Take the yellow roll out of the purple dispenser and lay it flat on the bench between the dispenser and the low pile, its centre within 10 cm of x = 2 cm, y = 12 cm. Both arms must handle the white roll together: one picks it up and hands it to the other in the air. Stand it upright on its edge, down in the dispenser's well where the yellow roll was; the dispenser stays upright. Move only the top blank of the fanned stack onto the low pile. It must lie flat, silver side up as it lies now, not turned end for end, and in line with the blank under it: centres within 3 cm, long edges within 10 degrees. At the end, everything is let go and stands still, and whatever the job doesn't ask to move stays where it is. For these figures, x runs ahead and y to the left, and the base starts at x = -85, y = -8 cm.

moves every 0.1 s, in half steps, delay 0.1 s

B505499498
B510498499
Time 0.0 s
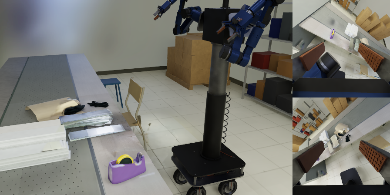C520 R515528845427563472506546588075 L600542611425564483447458574075 E500547

B514497499
B517496499
B518495500
B519495500
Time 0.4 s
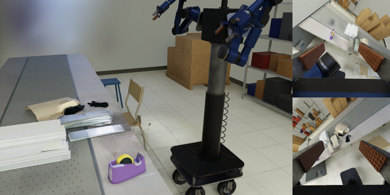C520 R511528845427563472506546588075 L596542610425564483447458574075 E500547

B519495500
B519495500
B519495500
B519495500
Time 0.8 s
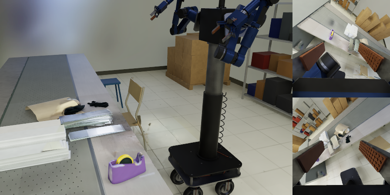C520 R507528844427563472506546588075 L592542610425564483447458574075 E500547

B519495500
B519495500
B519495500
B518495500
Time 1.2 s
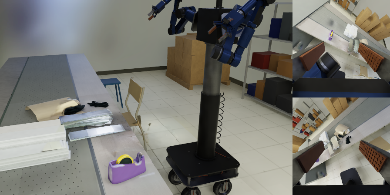C520 R501528844427563472506546588075 L586542610425564483447458574075 E500547

B518495500
B518495500
B519495500
B519495500
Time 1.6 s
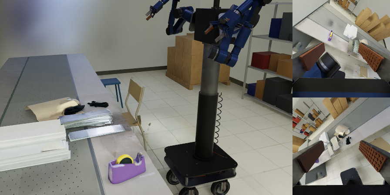C520 R497528844427563472506546588075 L582542609425564483447458574075 E500547

B519495500
B519495500
B519495500
B519495500
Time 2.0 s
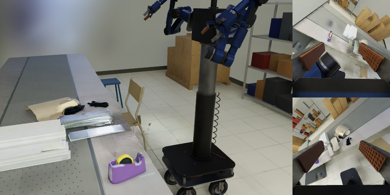C520 R492528843427563472506546588075 L577542609425564483447458574075 E500547

B519495500
B519495500
B519495500
B518495500
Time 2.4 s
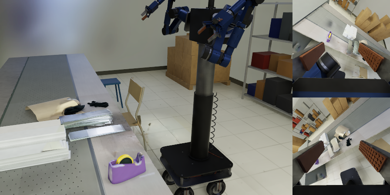C520 R487528843427563472506546588075 L572542609425564483447458574075 E500547

B518495500
B518495500
B519495500
B519495500
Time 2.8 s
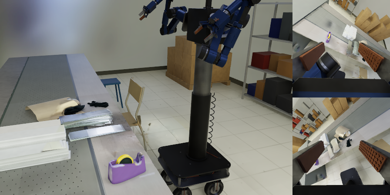C520 R482528842427563472506546588075 L567542608425564483447458574075 E500547

B519495500
B519495500
B519495500
B519495500
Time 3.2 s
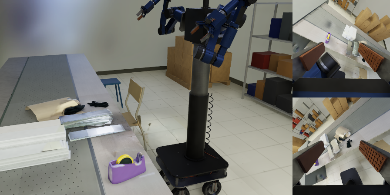C520 R476528842427563472506546588075 L562542608425564483447458574075 E500547

B519495500
B519495500
B519495500
B518495500
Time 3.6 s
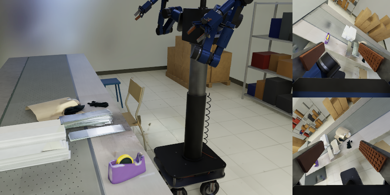C520 R471528842427563472506546588075 L557542607425564483447458574075 E500547

B518495500
B518495500
B519495500
B519495500
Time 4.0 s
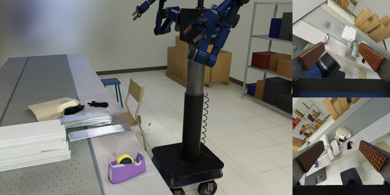C520 R467528841427563472506546588075 L552542607425564483447458574075 E500547

B519495500
B519495500
B519495500
B519495500
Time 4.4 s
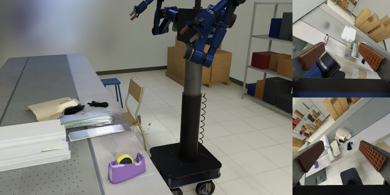C520 R462528841427563472506546588075 L547542607425564483447458574075 E500547

B519495500
B519495500
B519496500
B518496500
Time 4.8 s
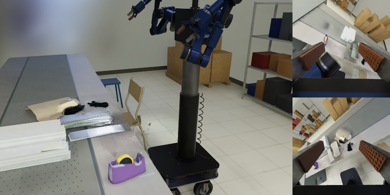C520 R457528841427563472506546588075 L542542606425564483447458574075 E500547

B518495500
B518495500
B519495500
B519495500
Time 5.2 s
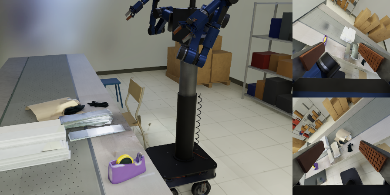C520 R453528840427563472506546588075 L538542606425564483447458574075 E500547

B519495500
B519495500
B519495500
B519495500
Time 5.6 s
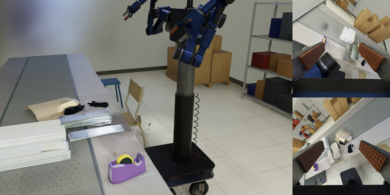C520 R447528840427563472506546588075 L533542605425564483447458574075 E500547

B519495500
B519495500
B519495500
B519495500
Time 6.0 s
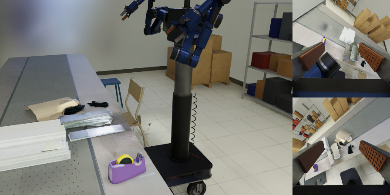C520 R442528839427563472506546588075 L527542605425564483447458574075 E500547

B518495500
B518495500
B518495500
B519495500
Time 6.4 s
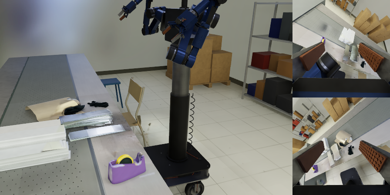C520 R438528839427563472506546588075 L523542605425564483447458574075 E500547

B519495500
B519495500
B519495500
B519495500
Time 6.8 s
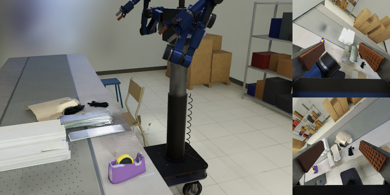C520 R433528839427563472506546588075 L518542604425564483447458574075 E500547

B519495500
B519495500
B514496500
B509497500
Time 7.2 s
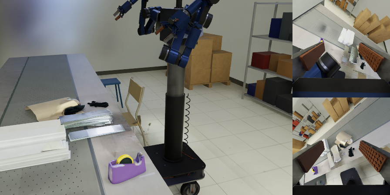C520 R427528838427563472506546588075 L512542604425564483447458574075 E500547

hold
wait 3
R499500502
R496500505501506496500
R493500508501512492500
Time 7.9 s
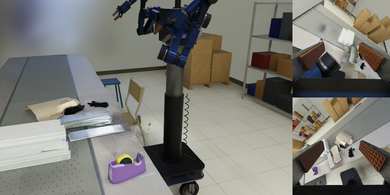C520 R427528838427563473508546588075 L512542604425564483447458574075 E500547

R490500512503516490500
R486502510504520489500
R486504506504522487500
R483510501505524485500
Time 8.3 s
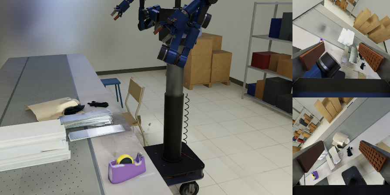C520 R424528840430569485525544586075 L512542604425564483447458574075 E500547

R482516492507524485500
R482524484507524483500
R483534476507524483500
R485544468507522483500
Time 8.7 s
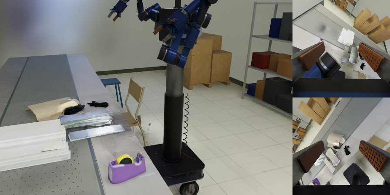C520 R420533837437577500546538580075 L512542604425564483447458574075 E500547

R489552463505520483500
R493560462505518483500
R499564464505516483500
R503562465505514485500
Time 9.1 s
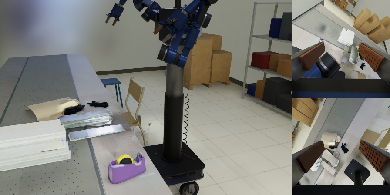C520 R418545829447584510562530573075 L512542604425564483447458574075 E500547

R505554472504510489500
R507542479503508490500
R506526489502504494500
R501510496
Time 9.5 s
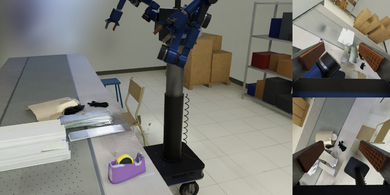C520 R419553824454587515568524569075 L512542604425564483447458573075 E500547

hold
hold
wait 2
R499502497
R490504491497506501500
